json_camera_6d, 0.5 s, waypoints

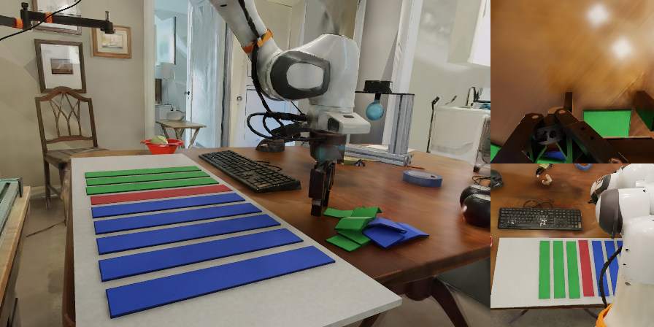R 160 95 713, -6 97 22, 41 -18 89, 65. Camera 249, 5 -97 -22
{"arm": {"position": [0.160, 0.095, 0.713], "rotation": [-0.909, -0.148, 0.390, 0.412, -0.178, 0.893], "gripper": 0.065}}

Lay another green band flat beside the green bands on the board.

{"arm": {"position": [0.183, 0.098, 0.707], "rotation": [-0.909, -0.143, 0.391, 0.412, -0.174, 0.894], "gripper": 0.065}}
